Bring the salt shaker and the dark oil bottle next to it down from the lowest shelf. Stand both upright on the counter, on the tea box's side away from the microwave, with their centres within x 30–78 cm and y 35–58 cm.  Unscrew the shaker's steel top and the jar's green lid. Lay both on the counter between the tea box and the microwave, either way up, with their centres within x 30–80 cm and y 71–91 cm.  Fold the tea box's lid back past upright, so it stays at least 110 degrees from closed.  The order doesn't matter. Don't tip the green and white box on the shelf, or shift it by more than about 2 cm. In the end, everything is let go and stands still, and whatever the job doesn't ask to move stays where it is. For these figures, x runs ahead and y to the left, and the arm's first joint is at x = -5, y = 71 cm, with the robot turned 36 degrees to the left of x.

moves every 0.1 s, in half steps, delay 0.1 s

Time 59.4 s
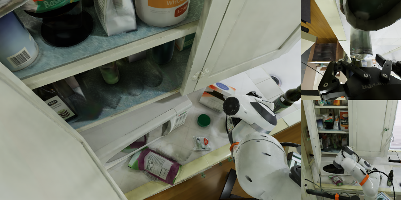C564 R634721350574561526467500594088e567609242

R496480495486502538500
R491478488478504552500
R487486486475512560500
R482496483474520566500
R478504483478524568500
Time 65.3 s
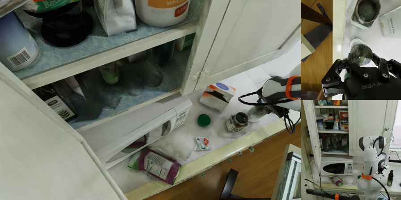C564 R631724349499600501449498586068e619573271

R507504499500440496490
R508504498500442496490
R508504498500442496490
R508504498500442496490
R508504498498440495490
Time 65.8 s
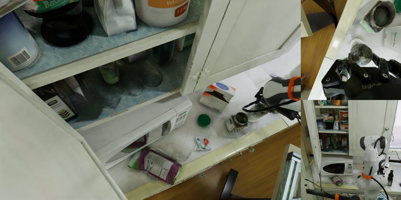C564 R631723350499600502422498563068e622573271

R510504499498440495490
R510504499500440496490
R511504501500442496490
R512504500500442496490
R510504499500444496490
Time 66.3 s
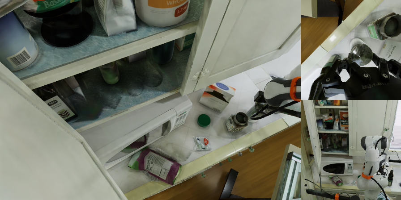C564 R631723350498600502405498531068e624572271

R510504499498444495490
R510502499498450495490
R510502499498454495490
R511500497498466495490
R512500495498476495490
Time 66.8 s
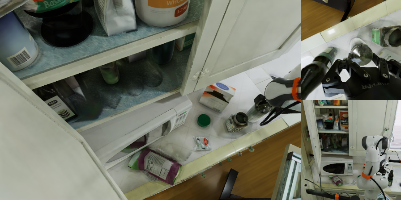C564 R630723350498600502400498499068e626572271

R512498495498486496490
R512494495498492496490
R512482495498496496490
R511472493496496495490
R512472491496498495490
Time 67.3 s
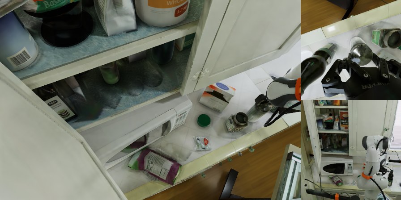C564 R630720351498600504401498489068e627571269

R511476488494502494490
R509488484493504496490
R505500482493504496490
R505508482491504495490
R507512483492502493490
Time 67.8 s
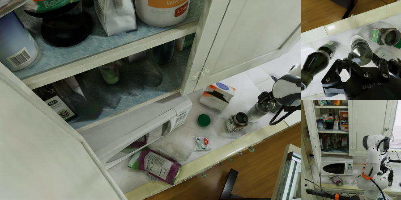C564 R631715352497600505401498488068e630569266

R507512483492502493490
R508512486492504493490
R507510488494504494490
R504508493496502495490
R503508499
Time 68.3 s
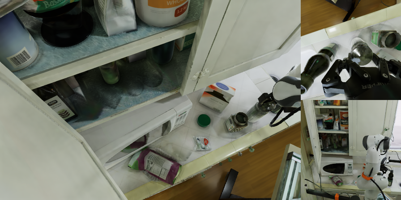C564 R632716350499600502401499488068e630568266

R502506501
R502506504
R502506504
R502504505
R502502505
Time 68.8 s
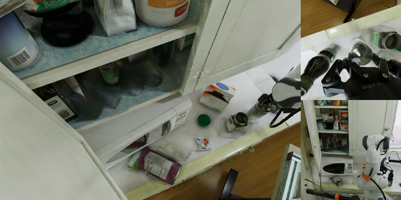C564 R632716349500600501401500489068e630569266

R501500507
R500498509
R500498509
R500500504
hold
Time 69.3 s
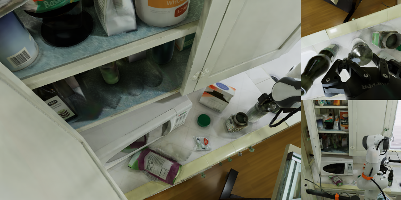C564 R632716349500600501401500489068e629569266

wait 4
R491488488502502501490
R483476477502504501490
R453478473502508501490
R425482469501512503490
R408488468500516504490
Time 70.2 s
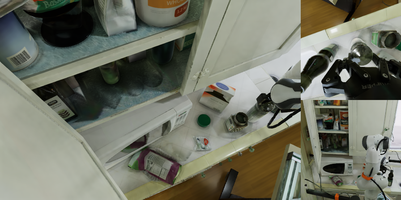C564 R629716349502600502400502491068e629569266

R400492466500516504490
R401496464500514504490
R404496462501512503490
R407498461501512503490
R409498458501510503490
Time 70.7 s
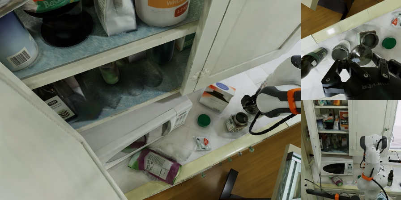C564 R611716345501600501400501498068e625568263

R410500456501508503490
R415500452502506501490
R417502448
R420510446502506501490
R421518444502510501490
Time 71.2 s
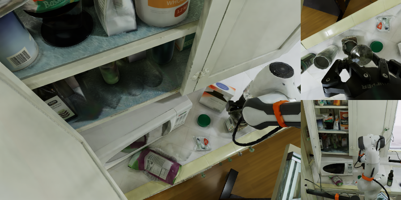C564 R595717339501600501400501502068e621569261

R430534444502516501490
R438550447502520501490
R454570451502528501490
R466584455501534503490
R480594463501538503490
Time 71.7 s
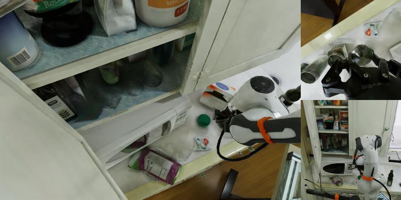C564 R580723330501600501401501511068e614571261

R492600470500540500490
R498598478500534500490
R502590488500528500490
R501566498501520503490
R500556504501514503490
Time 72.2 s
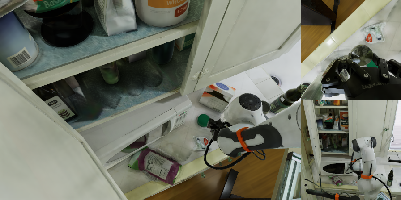C564 R578740324502600501404501529068e603579268

R499546506501510503490
R499540506501508503490
R498534503501506503490
R498530503501506503490
R499526502
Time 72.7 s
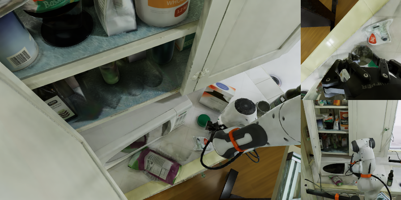C564 R578748324502600501406502533068e599585273

R499524502
R501518503
R501518503
R501516503
R501512503
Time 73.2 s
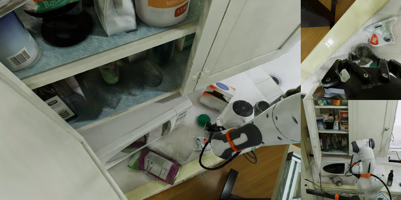C564 R578751324502600502406502534068e598587276

R501508503
R502504501
hold
hold
hold
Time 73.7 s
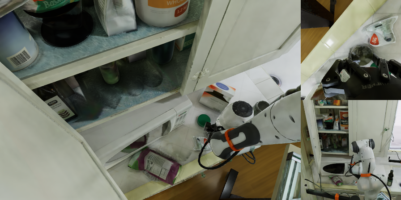C564 R578753324501600502407501535068e597589277

hold
hold
hold
hold
hold
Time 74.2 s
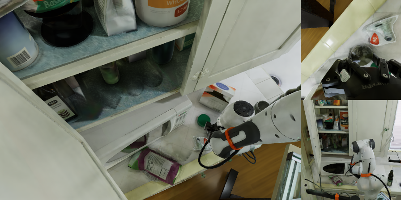C564 R578753324501600502406500535068e598589278

hold
hold
R501500498500500500514
R501500498500500500512
R501500498500500500512
R501500498500500500506
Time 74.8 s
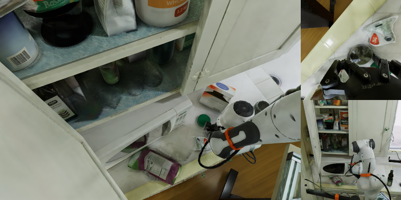C564 R578753324501600502406500535077e598589278

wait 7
R498478496
R496458491
R493432496
R490408501503500499500
R489402519507500495490
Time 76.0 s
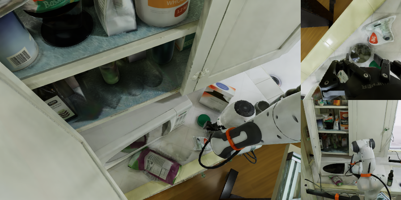C564 R578750325501600503406499535080e598587275

R488404537513502493490
R493402558522504489477
R495400573531506485485
R498406572535506483474
R496412564537506484484
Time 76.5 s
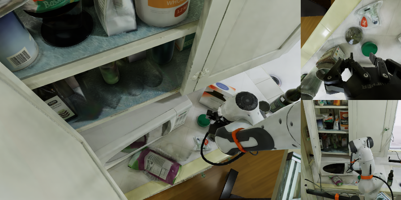C564 R577734338505598518406499534056e597580263

R497418558539506483472
R500424560542506482481
R505428565546506480473
R504430569549506479483
R505434567549504479474
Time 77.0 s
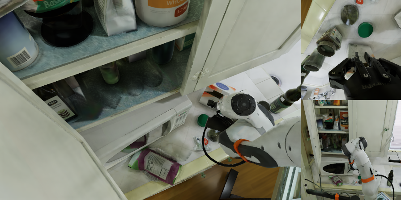C564 R577719348514591539407499536022e589581248

R504436562549504479483
R501454547537502484492
R498468531525502489500
R495478520515500494500
R493480517510502499500
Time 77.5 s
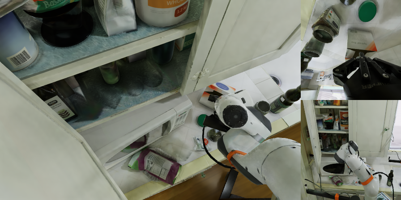C564 R579713356523580555407501537000e578590235

R490480513506502501500
R488482509
R485486506
R487492502
R493498501
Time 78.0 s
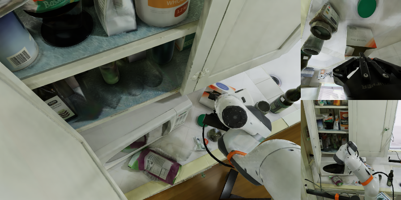C564 R578710357523578558407500538000e577591234

hold
hold
R504502500
R504502500
hold
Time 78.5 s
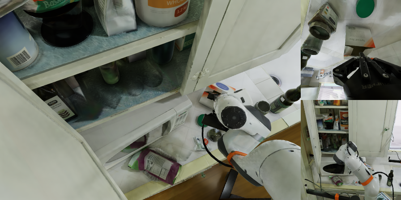C564 R578710357523578558407499538000e577591234

hold
hold
hold
R503512511
R509524521500498500500
R513536530
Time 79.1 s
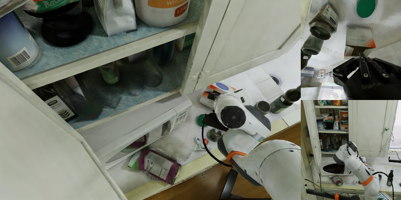C564 R578710358524578558408500538000e577591234

R515546538
R514530545508494498500
R514512549515492497500
R512492548524490495500
R512480548527490492500
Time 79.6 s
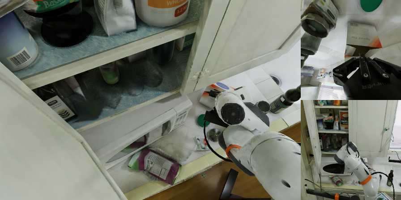C564 R582714364525576560407501537000e574596240

R522466558534490489500
R531454571542488487500
R534454574542488487500
R536460571539490488500
R537472569534490489500
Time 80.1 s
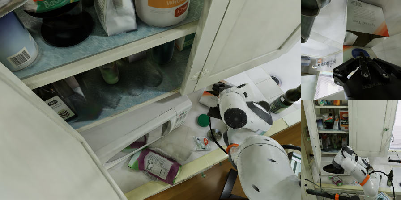C564 R587709374526563574405501532000e567608239

R536482571530490492500
R535496573526488494500
R535508573523488497500
R531520563519488499500
R523530552513490501500
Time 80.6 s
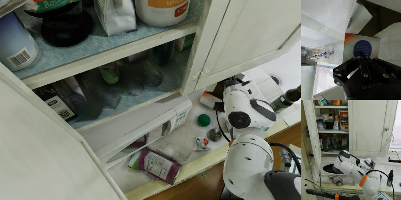C564 R593707385525550583404502527000e562623242

R505514519511492501500
R488494489508494502500
R474474453507496504517
R468460427504496505517
R474454412502498504514
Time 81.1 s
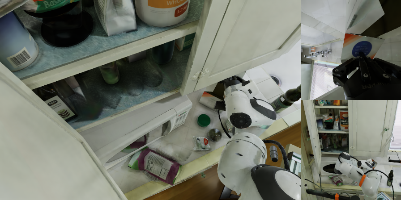C564 R594708388522546586403502524008e560631244

R486456407501500503519
R496460410500504504515
R502464416497504505527
R502468419497504505518
R503470421497504505530
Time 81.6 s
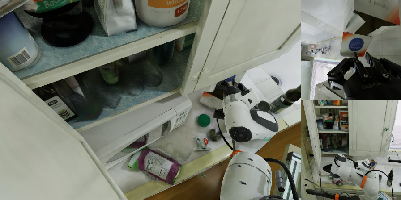C564 R588702376521543588402502522036e560628229

R502472423496504507523
R505478438496504507514
R505480443496504507519
R506482448496504507515
R507484451497502505515
